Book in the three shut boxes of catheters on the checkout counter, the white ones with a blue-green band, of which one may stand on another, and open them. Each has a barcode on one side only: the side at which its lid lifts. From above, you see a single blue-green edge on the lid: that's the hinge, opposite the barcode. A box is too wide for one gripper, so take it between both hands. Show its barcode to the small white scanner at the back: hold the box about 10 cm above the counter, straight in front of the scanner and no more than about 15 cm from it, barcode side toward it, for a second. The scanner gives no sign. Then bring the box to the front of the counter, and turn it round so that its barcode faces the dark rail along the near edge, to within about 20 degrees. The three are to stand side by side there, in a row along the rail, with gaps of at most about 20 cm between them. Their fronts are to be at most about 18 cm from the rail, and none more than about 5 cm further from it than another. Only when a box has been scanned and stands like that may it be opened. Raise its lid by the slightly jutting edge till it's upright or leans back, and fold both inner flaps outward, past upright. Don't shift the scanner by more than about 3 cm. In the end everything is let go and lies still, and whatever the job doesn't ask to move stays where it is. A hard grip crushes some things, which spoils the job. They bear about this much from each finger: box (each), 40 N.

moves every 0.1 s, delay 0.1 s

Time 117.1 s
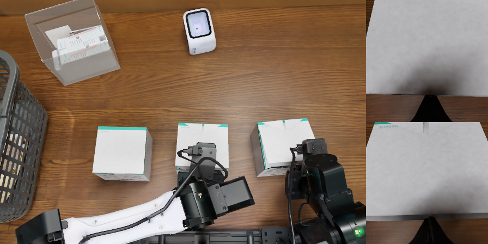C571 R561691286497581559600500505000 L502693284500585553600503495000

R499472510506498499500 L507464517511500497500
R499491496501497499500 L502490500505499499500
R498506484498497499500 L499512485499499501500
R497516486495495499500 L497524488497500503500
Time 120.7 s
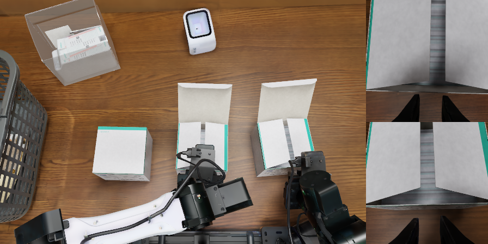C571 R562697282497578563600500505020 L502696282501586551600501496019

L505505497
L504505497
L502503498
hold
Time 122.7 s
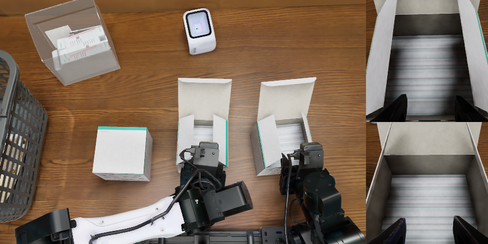C571 R560694294495557582600498508049 L505694291504570572600501493048

R497477508491493500538 L513481509488501497538
R502482506489492500527 L516486507487501498528
R510487504489494500520 L518490506488500498521
R513488504491496500509 L520491505490499498509
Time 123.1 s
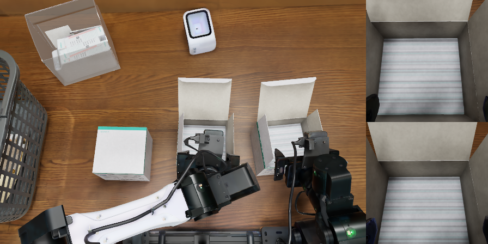C571 R563691297496567574600498508096 L508690293504578563600500494095

R511489503496502500500 L508493503494499499500
R508489503499507501500 L497496502497500500500
R491488502501508501500 L479496503499501500500
R477487501502509502500 L465495504500501501500
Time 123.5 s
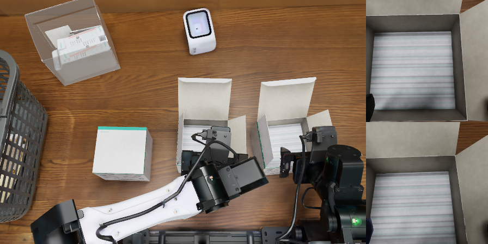C571 R566691297498572569600498505102 L510691293503582557600501493101

R469487501502505502500 L461492505
R472488501502504502500 L468489506502501498500
R482485501502500501500 L485482506503499495500
R487482500502496501500 L499474505504498493500
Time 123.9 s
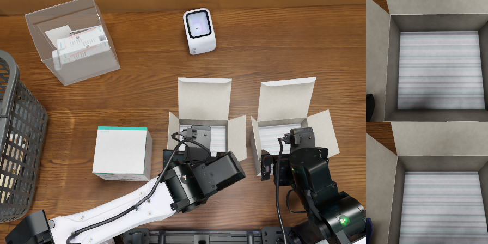C571 R554691296494572569600499509102 L500690294503582557600501494101

R509472497501500501485 L511471498502499497485
R526465493500503500485 L519466491500501501485
R523454492501502501478 L521458489500500500478
R510447490503497501484 L516454490502499498484
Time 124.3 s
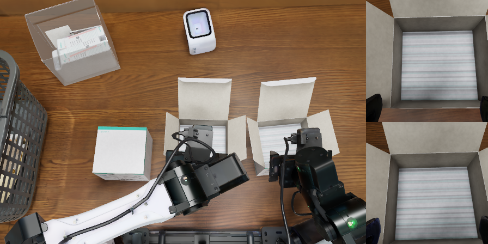C571 R559686293499574567600498504083 L501684291501584555600503493083

R498460494503494502493 L510462497504497495493
R497477498502495501500 L507475503504497495500
R497489499500496501500 L502487505503498497500
R498491499 L501489505503499499500
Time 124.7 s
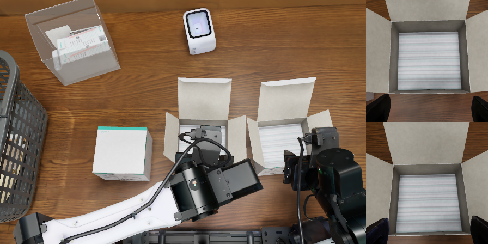C571 R561676291497573569600498506072 L504676288502584555600502493072

R498490500 L501489505503499499500
R498490500 L501489505503499499500
R498492500 L500491504
R499497500 L500495503
